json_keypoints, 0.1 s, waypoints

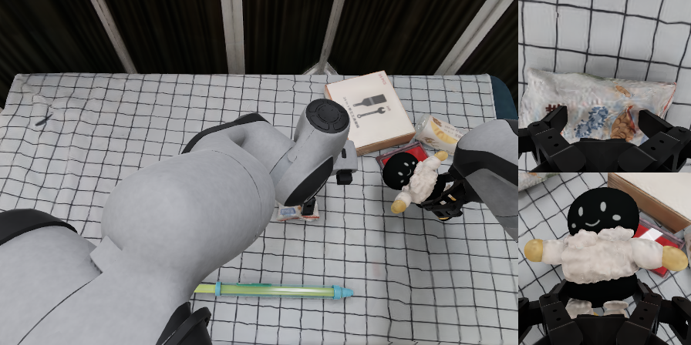R 528 -368 115, 16 26 -95, 84 -54 -1, 69. L 543 -89 28, 0 1 -100, -99 -14 0, 85. Camera 246 -9 823, 38 3 -93, 9 -100 1
{"right": {"points": [508.5, -399.7, 228.7, 490.6, -344.1, 114.9, 565.3, -392.2, 114.3]}, "left": {"points": [542.8, -90.0, 148.2, 491.1, -96.3, 28.0, 594.9, -82.1, 28.3]}}

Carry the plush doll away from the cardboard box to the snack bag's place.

{"right": {"points": [506.9, -399.7, 227.9, 505.4, -355.0, 113.9, 546.9, -381.6, 113.5]}, "left": {"points": [543.0, -87.5, 144.8, 491.1, -94.1, 24.7, 595.1, -79.7, 24.9]}}
